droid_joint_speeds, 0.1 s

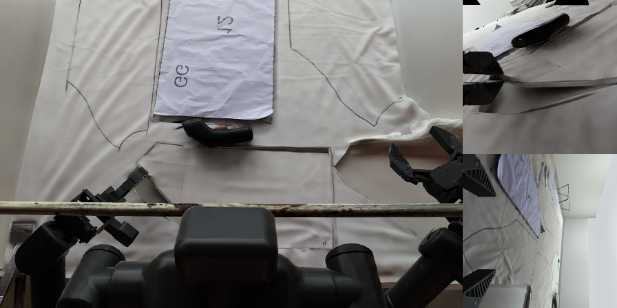R joints 16 -15 -63 -140 -20 52 69, 376 -443 217, 89 38 -25, 40 -92 2, 108. L joints 40 20 39 -142 -55 -48 -46, 309 243 51, 73 -39 -56, -30 56 -78, 10. Camera 16 -15 1096, 32 0 -95, 1 -100 0

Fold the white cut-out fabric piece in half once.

[0.00, 0.00, 0.00, 0.00, 0.00, 0.00, 0.00, 0.00, 0.23, -0.42, 0.23, -0.13, -0.23, -0.22, 0.42, 0.93]
